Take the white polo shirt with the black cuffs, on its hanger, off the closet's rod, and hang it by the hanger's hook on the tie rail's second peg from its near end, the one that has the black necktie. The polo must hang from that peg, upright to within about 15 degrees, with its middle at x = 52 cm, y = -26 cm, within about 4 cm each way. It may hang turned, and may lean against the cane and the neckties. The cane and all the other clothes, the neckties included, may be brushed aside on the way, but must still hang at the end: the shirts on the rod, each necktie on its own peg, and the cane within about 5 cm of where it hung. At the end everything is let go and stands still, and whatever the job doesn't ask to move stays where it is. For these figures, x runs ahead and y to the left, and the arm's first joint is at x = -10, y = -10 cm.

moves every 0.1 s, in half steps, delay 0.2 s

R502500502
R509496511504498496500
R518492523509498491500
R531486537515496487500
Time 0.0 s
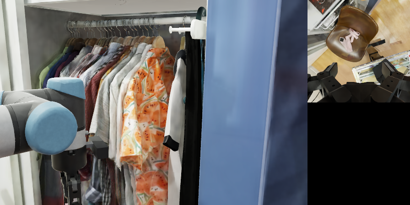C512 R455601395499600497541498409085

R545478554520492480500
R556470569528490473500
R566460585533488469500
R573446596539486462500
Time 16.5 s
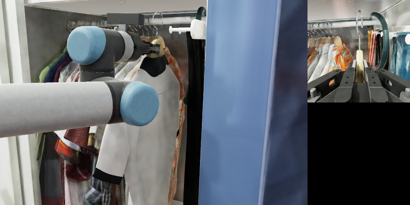C512 R502508459545503589589507455012

R498506452500494502490
R498506454500494502490
R499506462500494502490
R505504467500494502490
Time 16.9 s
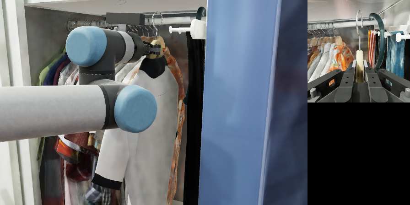C512 R502508453543503590590507457012

R510504471500494502490
R514502475502494502490
R516502477502494502490
R516502479502494502490
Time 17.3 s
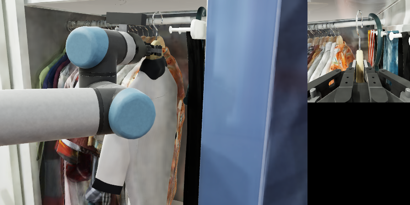C512 R502508449541503591591508459012

R516502481
R515502483500494500490
R515502485
R513502487
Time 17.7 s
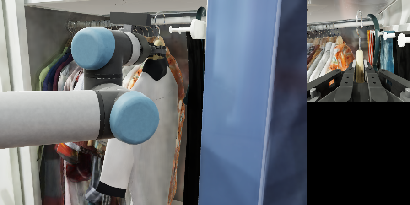C512 R504508446539503592592508461012

R513502489
R511502489500496502490
R511502491
R509502491
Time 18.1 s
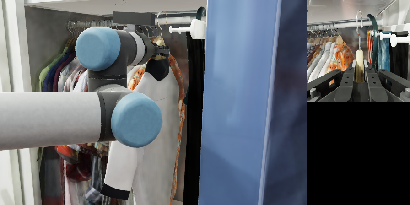C512 R505508444537503593592508463012

R509502493
R509502493
R510502495
R508502495500498500490
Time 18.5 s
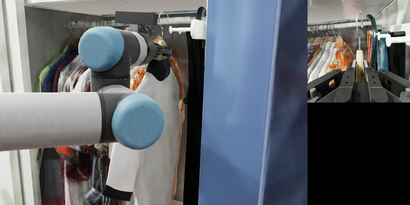C512 R506508443536503593593508464012

R508502495
R508502495
R510502495
R510502495500498502490
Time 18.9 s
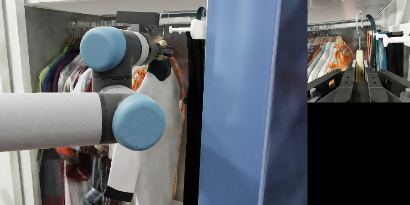C512 R507508442536503593593508464012

R510502495
R510502495
R510502495
R508502497
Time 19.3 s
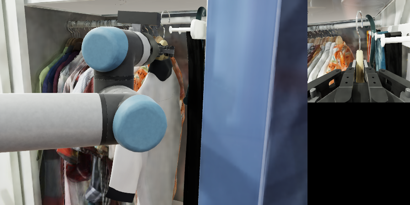C512 R507508441535502594593508465012

R506502499
R506502499
R504502502
R504502502
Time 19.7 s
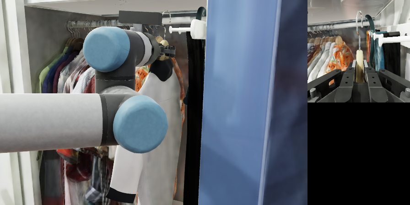C512 R508508441535503594593509465012

R504502502
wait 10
R510500495
R521500490
R531500485
R539500483
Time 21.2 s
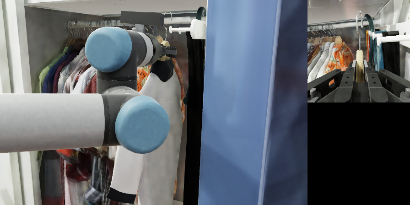C512 R509509441535503594593509465012

R542502480
R542502480
R541504488
R540506495
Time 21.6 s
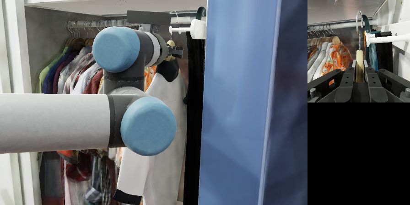C512 R513509439535503594593509465012

R535510505
R527514514
R522518518
R516520519
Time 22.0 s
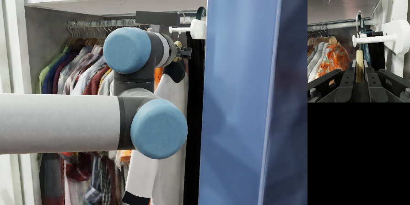C512 R517509438535503594593509465012

R512520519
R508520517
R507520515
R505518514
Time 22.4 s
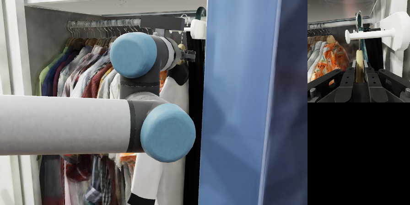C512 R519511440535503594593509465012

R505518514
R505518512
R503520512
R503516510
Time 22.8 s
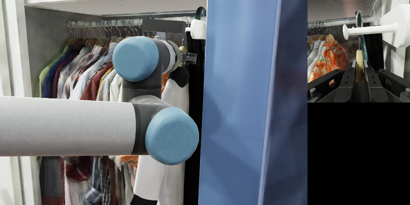C512 R520513441535502594593509465012

R501516508
R501516506
R500518504
R500518504
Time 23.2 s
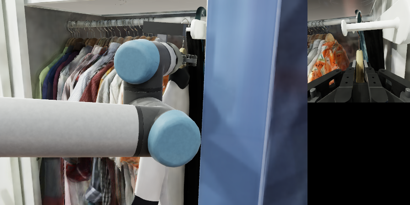C512 R520514442535502594593508465012

R500518504
R500518504
R500516504
R500516504
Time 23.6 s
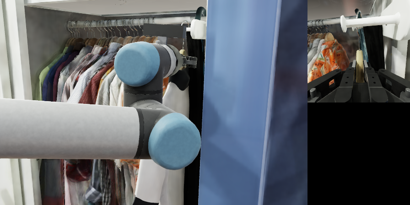C512 R521515442535502594593508465012

R500516504
R500516504
R500516504
R500516504
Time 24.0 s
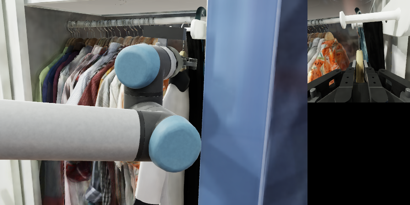C512 R521516442535502594593508465012

R500516504
R498516502
R498514502
R498512502
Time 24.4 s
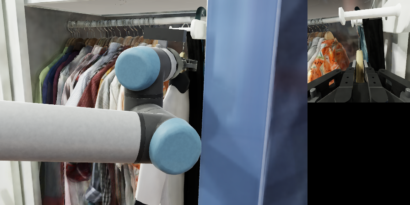C512 R521517443535502594593508465012

R498510502
R500508502
R500506502
R500504502
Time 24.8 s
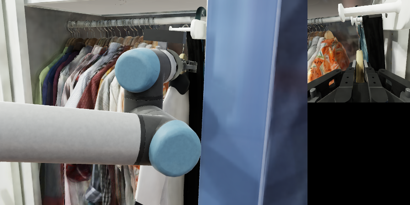C512 R521518443535502594593509465012

hold
hold
hold
hold
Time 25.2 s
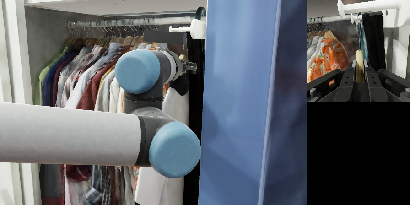C512 R521518443535503594593509465012

hold
R500500500500498500526
R500502500500498500526
R500502498500498500526
R499502494500500500526
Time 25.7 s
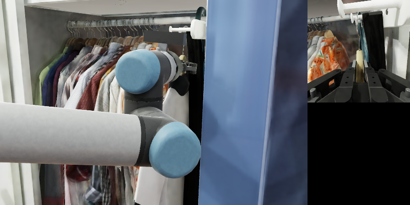C512 R521518443534503594593509465012

R495498484500500500520
R490496473500500500506
R485494463
R482492457
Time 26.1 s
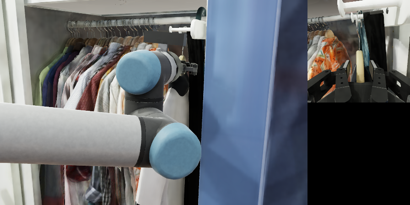C512 R520519443534503594594509466038

R480492456
R483492461
R483488463
R481482464
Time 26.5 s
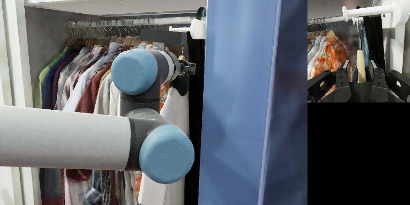C512 R518518438534503594594509466038

R481478464
R481476462
R481474462
R478472460
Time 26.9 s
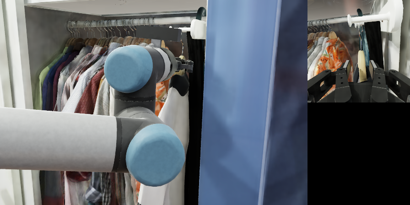C512 R516516434534503594594509466038

R478472460
R481474464
R486482473
R490488483
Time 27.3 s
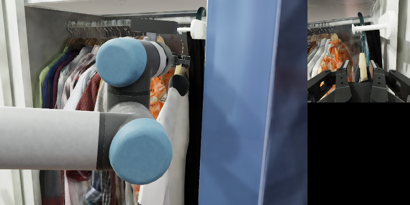C512 R514513430534503594594509466038

R495494488
R497496492
R498498496
hold
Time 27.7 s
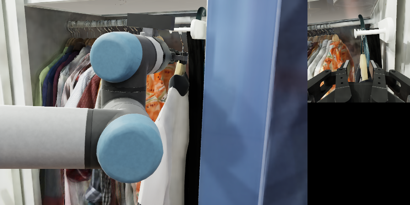C512 R513511427534503594594509466038

hold
hold
hold
hold
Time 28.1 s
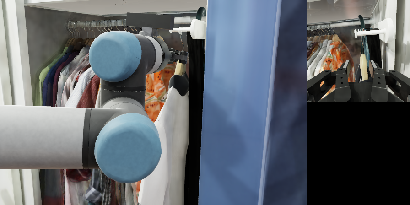C512 R512511427534503594594509466038

hold
hold
hold
hold
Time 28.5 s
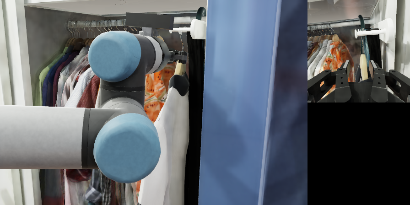C512 R512511427534503594594509466038

hold
hold
hold
hold
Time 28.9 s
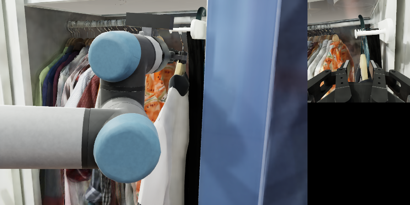C512 R512511427534503594594509466038

done
